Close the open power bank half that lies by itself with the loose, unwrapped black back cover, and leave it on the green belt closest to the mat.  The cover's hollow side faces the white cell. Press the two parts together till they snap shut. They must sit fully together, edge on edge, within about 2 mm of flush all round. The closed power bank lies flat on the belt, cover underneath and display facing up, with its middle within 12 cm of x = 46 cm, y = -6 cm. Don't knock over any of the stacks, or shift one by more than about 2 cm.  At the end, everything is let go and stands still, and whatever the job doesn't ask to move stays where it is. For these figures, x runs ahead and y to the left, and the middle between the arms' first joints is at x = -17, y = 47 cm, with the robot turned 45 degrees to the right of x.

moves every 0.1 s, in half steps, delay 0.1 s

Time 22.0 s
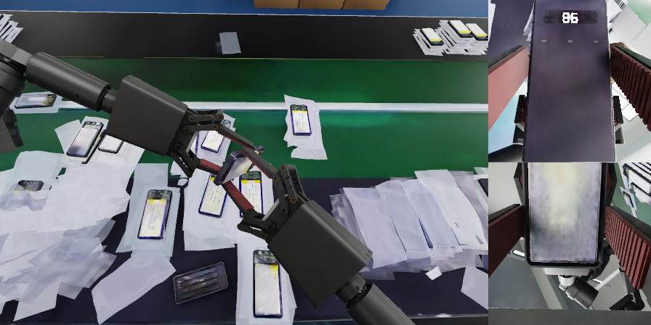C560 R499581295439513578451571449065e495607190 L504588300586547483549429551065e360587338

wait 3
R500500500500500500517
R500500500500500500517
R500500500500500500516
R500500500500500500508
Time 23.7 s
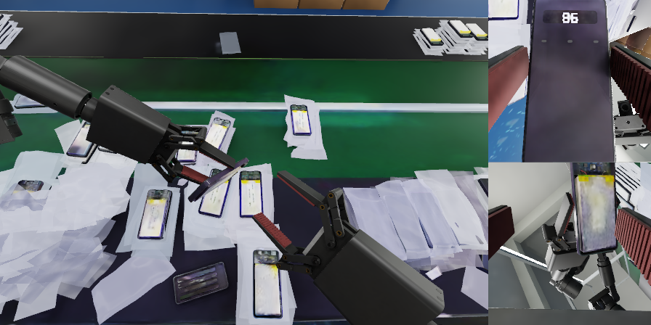C560 R518581280435524572470580447080e513596184 L492597294579559483561422510065e359583342

R617514451498480455500 L462556459549534511490
R600512459496484462500 L462556459551534509490
R584508466496488470500 L464556460551534509490
R560504475497490477500 L464556460551534509490
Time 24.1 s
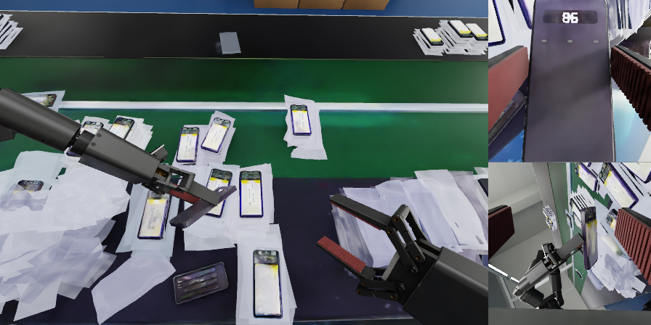C560 R538585272436543564502584446080e530575179 L484609285570571488563431465065e363578341

R538504482497494486500 L464556460551534509490
R520498492500498494500 L464556457552534511490
R507500496 L462556459552534511490e539490462
L464556457551536509490e539494457
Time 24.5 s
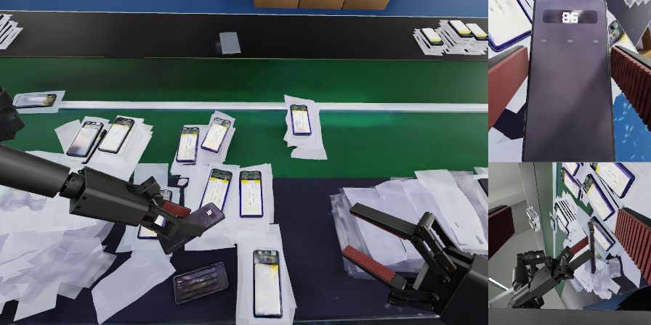C560 R543585270437547562509583445080e534565178 L476621277563578500553457427065e370574335

L464556454551534509490
L472564446552534511490
L484570435551534509490
L508572436532522505490
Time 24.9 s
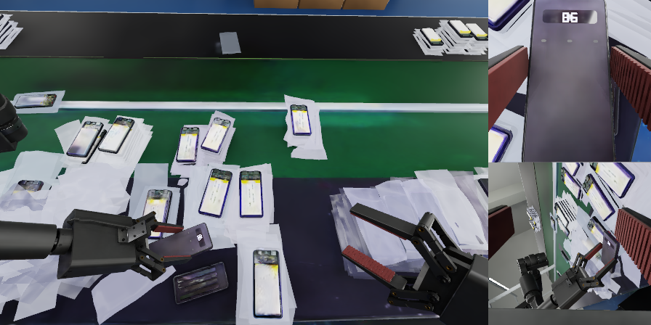C560 R543585270437547562509583445080e534565178 L471634266559580514533493406065e378573324

L528574442516512502490
L520564466507504502490
L504554487e496532479
L500538497e492528494
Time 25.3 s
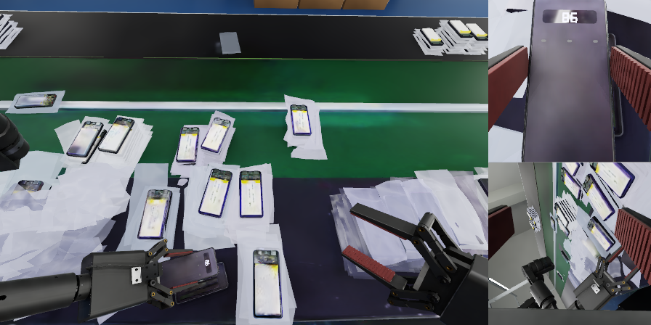C560 R543585270437547562509583445080e534565178 L474647259559579518528500404065e383575314

L499526499
L499512499
L499504501
hold
